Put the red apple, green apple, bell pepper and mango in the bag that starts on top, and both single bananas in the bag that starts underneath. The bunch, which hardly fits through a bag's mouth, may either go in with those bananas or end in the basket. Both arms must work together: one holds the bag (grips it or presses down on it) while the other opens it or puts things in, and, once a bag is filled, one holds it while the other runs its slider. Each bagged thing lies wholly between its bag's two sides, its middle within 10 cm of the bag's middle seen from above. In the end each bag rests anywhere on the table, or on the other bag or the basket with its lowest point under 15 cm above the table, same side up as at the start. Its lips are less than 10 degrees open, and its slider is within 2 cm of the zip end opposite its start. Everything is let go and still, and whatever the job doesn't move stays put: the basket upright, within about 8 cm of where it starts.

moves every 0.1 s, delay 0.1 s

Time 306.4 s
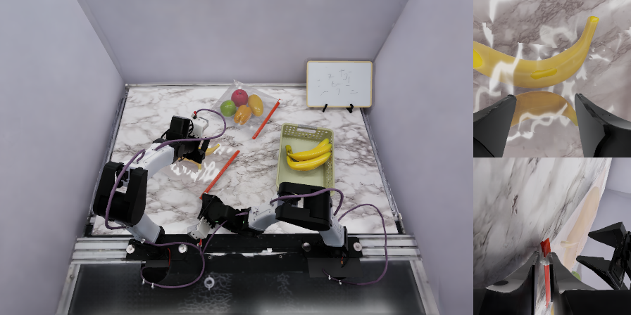C561 R471735334426549545458413526013 L464727382530578555587501451066

R501500502 L494508493496499502500
R501500502500500500514 L494508493496498502500
R501500502500501500506 L494508493495498502500
R502500503 L494508493495498502500
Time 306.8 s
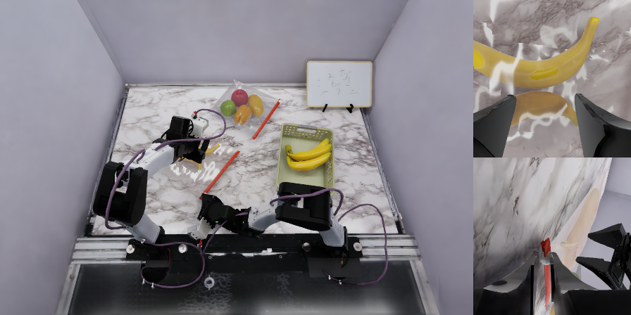C561 R469735330423550540456413524021 L464727382530578555587501451066

R506499512501505500500 L494508493495498502500
R510499519501508500500 L494508493496498502500
R509499518501507500500 L494508493496498502500
R509499516501507500500 L494508493496498502500
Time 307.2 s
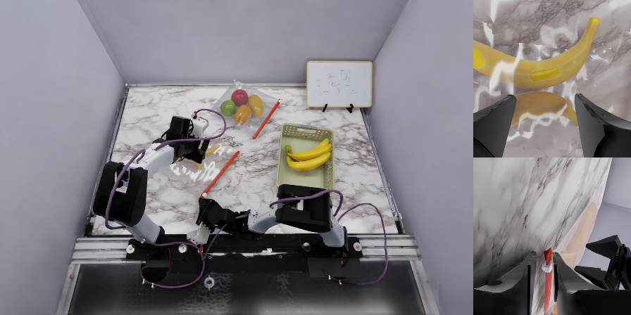C561 R469735330423550540456413524019 L464727382530578555587501451066

R508499514501505500500 L494508493496498502500
R507499510501503500500 L494508493495498502500
R507500508 L494508493495498502500
R507500507500501500500 L494508493496498502500
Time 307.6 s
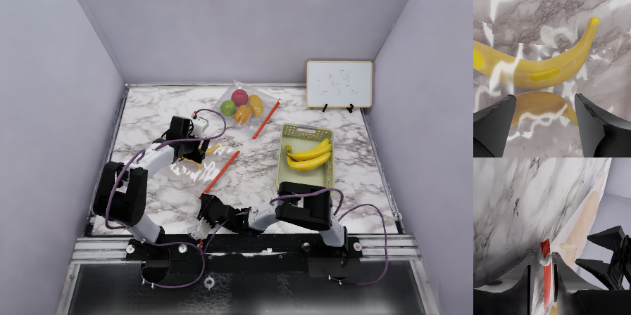C561 R470735334425549544458413525019 L464727382530578555587501451066

R506500504 L494508493496498502500
R503499501500500500490 L494508493495498502500
R501498499500499501490 L494508493495499502500
R501498498500499500492 L494508493496498502500
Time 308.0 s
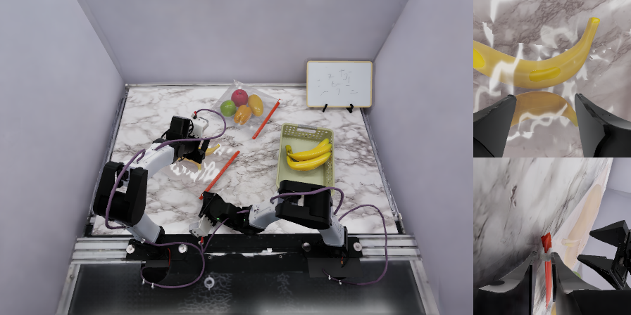C561 R471735336425549545458413526013 L464727382530578555587501451066

R502499497 L494508493496498502500
R502499497 L494508493496498502500
R501499497 L494508493495498502500
R502499497500499500505 L494508493495498502500
R501500497 L494508493495498502500
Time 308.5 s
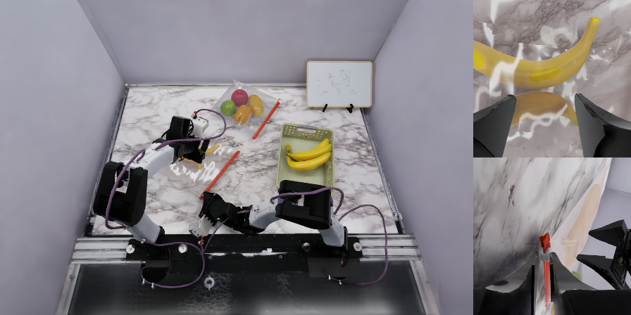C561 R472735336425549545458413526013 L464727382530578555587501451066

R501500498 L494508493495498502500
R499500498 L494508492495498502500
L494508492495498502500
R499500498 L494508492495498502500
L494508492495498502500
L494508492495498502500
L494508492495498502500
L494508492495498502500
L494508492495498502500
L494508492495498502500
L494508492495498502500
R499500498 L494508492495498502500
R497500496500501500500 L494508492495498502500
R496500494 L494508492495498502500
R493500491 L494508492495498502500
R492500490 L494508492495498502500
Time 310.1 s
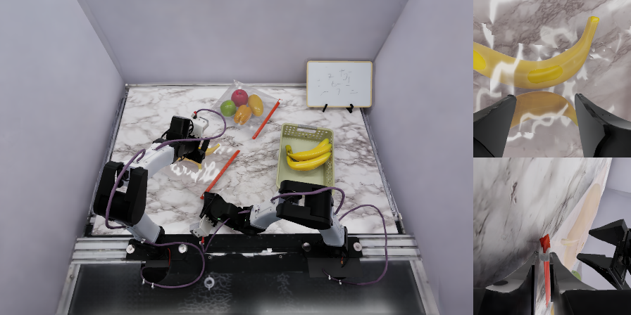C561 R472735336425549545458413525013 L464727382530578555587501451066

R493500492 L494508492495498502500
R494500495 L494508492495498502500
R494500495 L494508492495498502500
R494500495 L493508492495498502500
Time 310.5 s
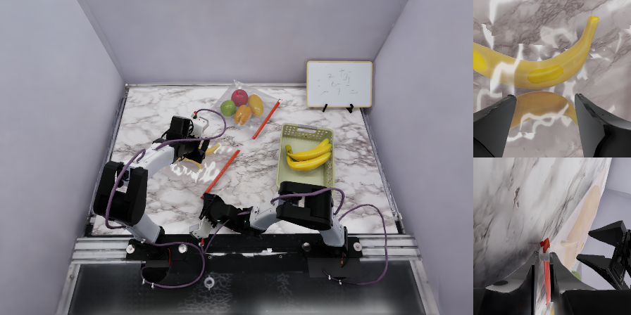C561 R472735335425549545458413526013 L464727382530578555587501451066

R494500495 L493508492495498502500
R494500495 L494508492495498502500
R494500495 L494508492495498502500
R494500495 L493508492495498502500
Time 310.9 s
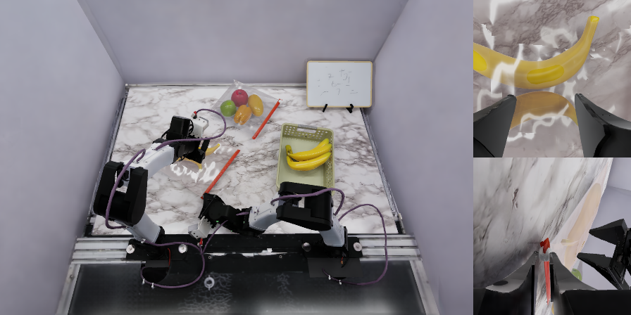C561 R472735335427550547458413527013 L464727382530578555587501451066

R494500496500497501500 L493508492495498502500
R495500496500497501500 L494508492495498502500
R495500496500497501500 L494508492495498502500
R495500496500497501500 L494508492495499502500
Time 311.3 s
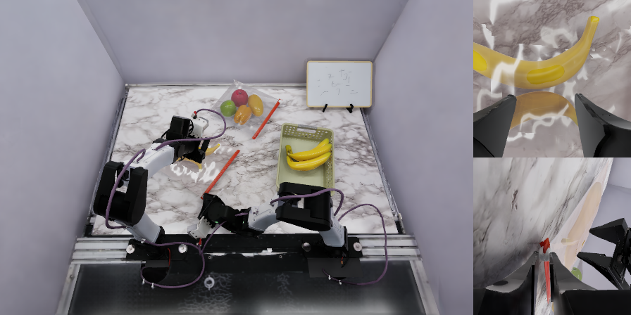C561 R471735335427550547458413527013 L464727382530578555587501451066

R496499497500497501500 L494508492495499502500
R496499497500497501500 L494507492495498502500
R497499498500497501500 L494507492495498502500
R497499498 L494507492495499502500
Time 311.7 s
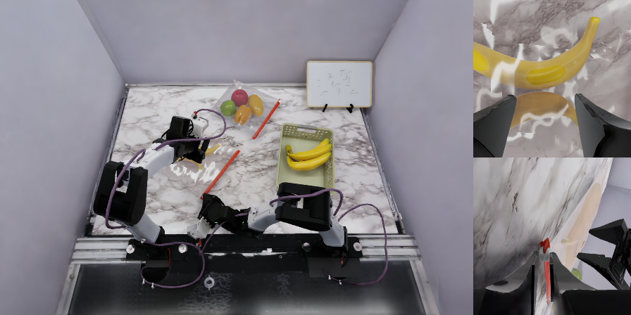C561 R471735334427550547458413527013 L464727382530578555587501451066

R498499498 L494507492495499502500
R499499498 L494507492496499502500
L494507492496499502500
L495507492496499502500
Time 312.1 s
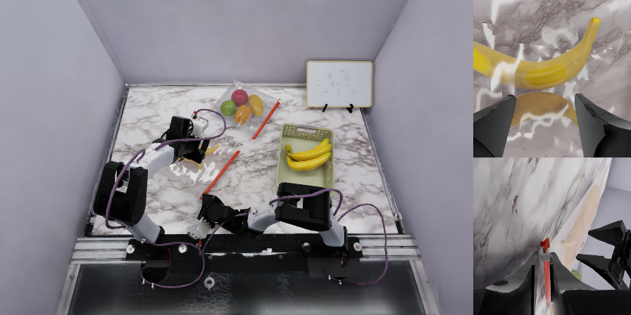C561 R471735334426549546458413526013 L464727382530578555587501451066

L495507492496499502500
R500500499499499500515 L495507492495499502500
R500500499499499500515 L495507492496499502500
R501500501500500500513 L495507493496499502500
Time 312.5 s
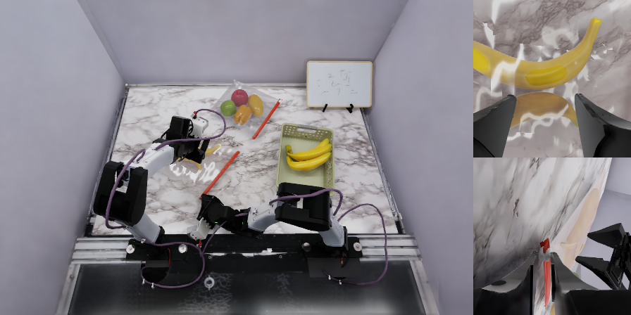C561 R468734330422548540458412524027 L464727382530578555587501451066

R509502510501505498500 L495507492496499502500
R513503516501508497500 L495507492496499502500
R513504515501508497500 L495507493496499502500
R512504514501507497500 L495507493496499502500
